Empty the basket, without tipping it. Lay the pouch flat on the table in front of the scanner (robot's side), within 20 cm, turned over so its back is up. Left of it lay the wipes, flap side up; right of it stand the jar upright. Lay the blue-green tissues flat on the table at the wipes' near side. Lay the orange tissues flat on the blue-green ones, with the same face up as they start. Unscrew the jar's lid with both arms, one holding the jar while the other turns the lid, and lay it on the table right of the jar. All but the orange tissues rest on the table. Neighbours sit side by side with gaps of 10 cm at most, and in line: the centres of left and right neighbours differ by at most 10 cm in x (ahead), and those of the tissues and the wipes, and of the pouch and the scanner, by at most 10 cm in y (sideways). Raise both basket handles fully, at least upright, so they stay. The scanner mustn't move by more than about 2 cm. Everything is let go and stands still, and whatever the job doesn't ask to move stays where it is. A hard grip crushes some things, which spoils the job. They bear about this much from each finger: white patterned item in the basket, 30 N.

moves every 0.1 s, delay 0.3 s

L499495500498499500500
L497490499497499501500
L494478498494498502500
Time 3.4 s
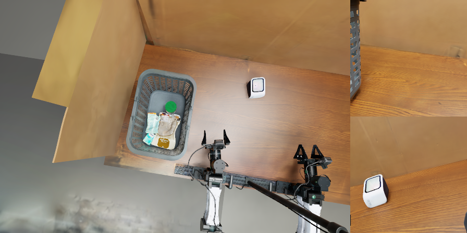C582 R675780254502503600594534498099 L552779274497504600600494503099

L492463498494497502500
L489451498492496503500
L487446498490496505500
L485442498489496506500
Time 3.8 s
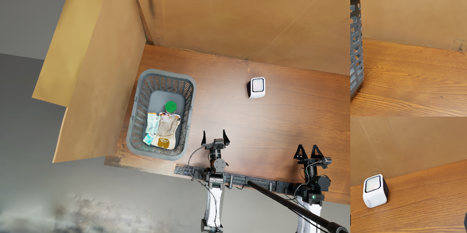C582 R675780254502503600594534497099 L550778273496512599600495505099

L484442499489496506500
L480445502488496506492
L476449504487496506492
L467458507485496506491
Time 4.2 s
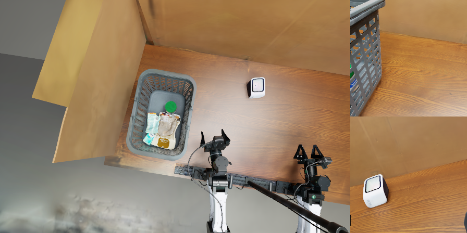C582 R675780254502503600594534498099 L545763272488528595599499513099

L461464509484496505494
L455472511483497504493
L453476512483499504495
L449480510484500504495
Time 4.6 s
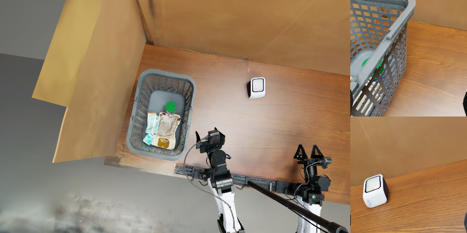C582 R675780254502503600594534498099 L536750272477543587597506523089

L446481509485501505500
L444486507485501505500
L442493507484501504500
L443503504483502504500
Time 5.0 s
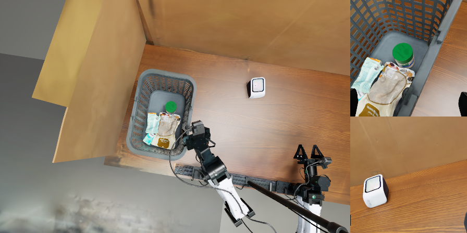C582 R675780254502503600594534497099 L515744274468565569594513531081

L443513503482502503500
L451523500481502502500
L456527498481502503500
L467521497485502503500
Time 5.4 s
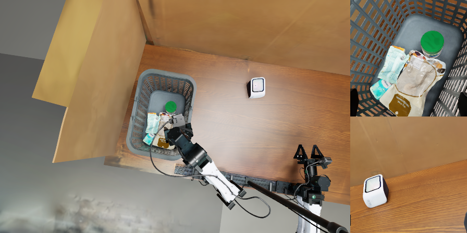C582 R675780254502503600594534497099 L495745276467578553593519531080

L475514496489502503500
L485505497494501504500
L491499498497501504500
L494496499499501503500
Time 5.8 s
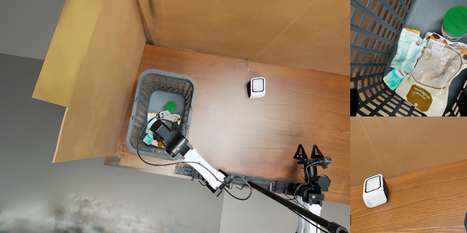C582 R675780254502503600594534497099 L483755276468587538594522527080

L495496500
L495496500
L495496500
L496497500
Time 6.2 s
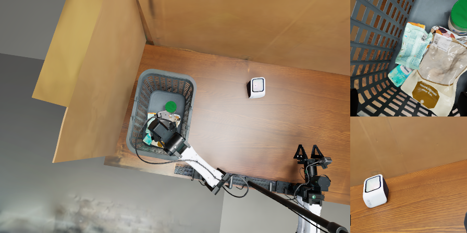C582 R675780254502503600594534497099 L480757275467588534594525525080

L497499501
hold
hold
hold
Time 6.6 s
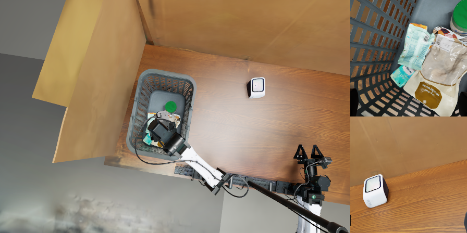C582 R675780254502503600594534497099 L479756275466588534593526525080

hold
hold
L499507501498501500519
L497514502496502500519
L494529504492505500510
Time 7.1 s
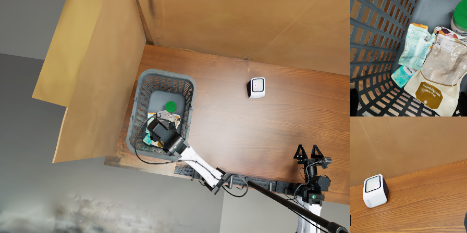C582 R675780254502503600594534497099 L479756275466588534593526524080

L493544505488507499500
L492564505483510498500
L492575506479513498500
L493581506477515498485
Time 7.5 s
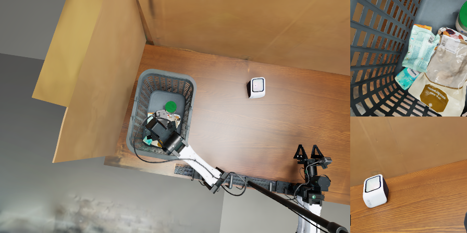C582 R675780254502503600594534497099 L476759277465588533593529522098

L494581505477516499485
L496572502479515499487
L498562499481513500494
L499546498487510500500
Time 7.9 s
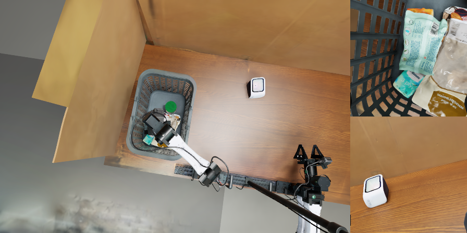C582 R675780254502503600594534497099 L471781280469593520595531506088

L500536497491507499500
L504523497494504499500
L506515497496503498500
L508511496497502498500
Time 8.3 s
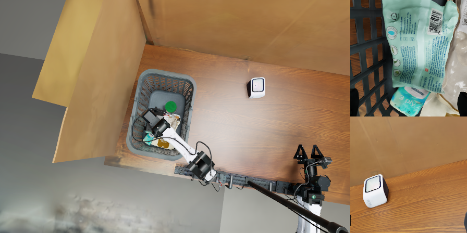C582 R675780254502503600594534497099 L467799281470595509595531491079

L508510497497501498500
L508510497497501498500
L508509497497501498500
L507508499
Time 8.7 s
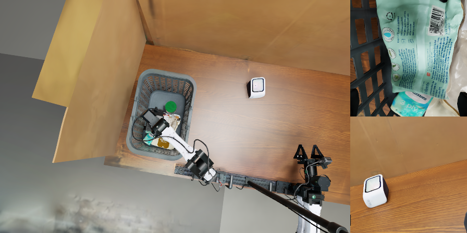C582 R675780254502503600594534497099 L467801281469595507594531488079

L505505500
L503503500
L502502500
hold
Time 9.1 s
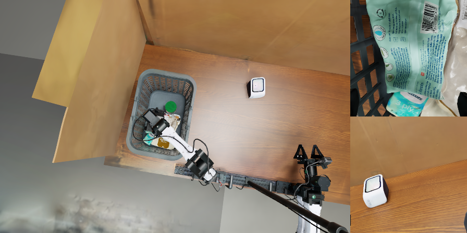C582 R675780254502503600594534497099 L468803280470595506594530487079

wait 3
L499507500
L497513500
L495520501
L494523501
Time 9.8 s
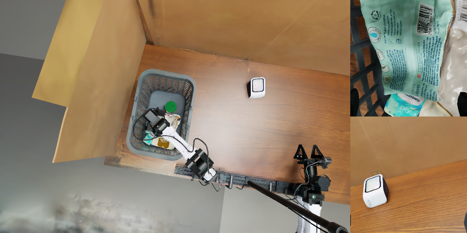C582 R675780254502503600594534497099 L469804280471596505595530486079

L493522500
L493526499
L498523496499500497500
L500521496499500497500
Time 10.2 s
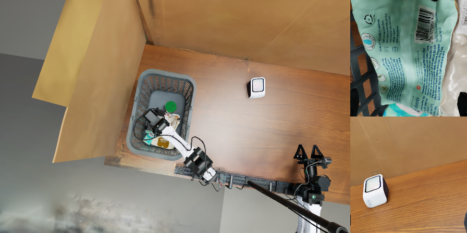C582 R675780254502503600594534497099 L467808281469595506594531486079

L501518495499500496500
L501517495499500496500
L502514494499500496500
L503512494499500496500
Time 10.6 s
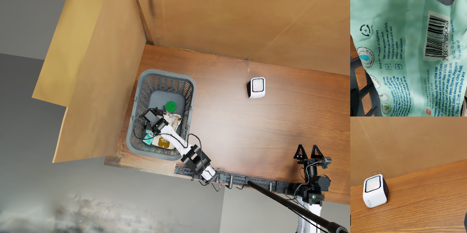C582 R675780254502503600594534497099 L465813283467594507593533486079

L504511495499500496500
L504510495499500496500
L504510495499500496500
L504509495499500496500
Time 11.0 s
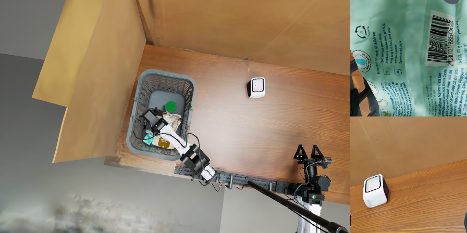C582 R675780254502503600594534497099 L464814282467594506593533486079

L504508496499500497495
L504506498499500497495
L503504499500501498492
L502503500500501499492
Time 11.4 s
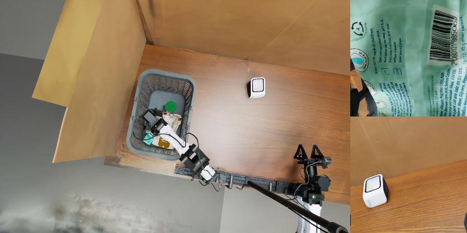C582 R675780254502503600594534497099 L464815282468595506594532486077

L502501500500500499492
L501500500500500500492
L500499501500500500492
L500499501500500500495
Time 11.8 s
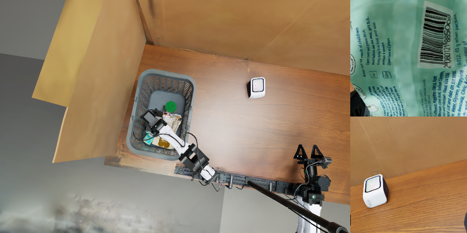C582 R675780254502503600594534497099 L465817281470595506594531486067

L500499501500500500495
L500499501500500500506
hold
hold
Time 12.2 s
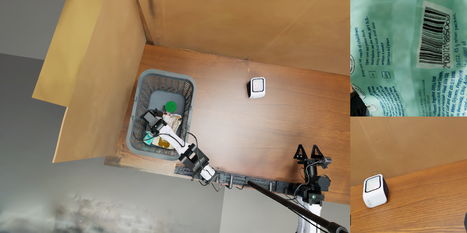C582 R675780254502503600594534497099 L465817281470595506594530486066

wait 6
L499499500
L499499500
hold
hold
R498498500498499502500 L498485504502500502500
R496496501497498503500 L498471507503500503500
R491489503493495507500 L499462509503501504500
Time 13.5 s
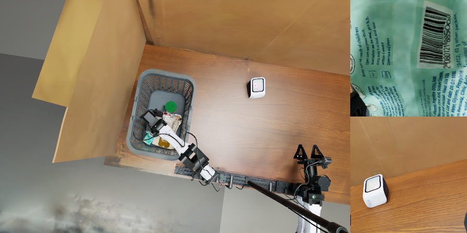C582 R675780254502503600594534497099 L465817281470595506594530486066

R485478503491493510500 L499455512504501505500
R477468506488490515500 L498445513510503507500
R472463508486488519500 L497435513515505508500
R468460512484487522500 L506418516521510508500
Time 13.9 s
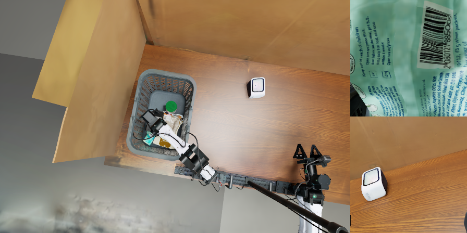C582 R674782254500512599593537496099 L467815280474597503595526485066

R464459513483487524500 L514407518525514508500
R460458515481486526500 L524404520528516507500
R458456516480486527500 L531407519528518506500
R455454517479486528500 L537407519529519506500
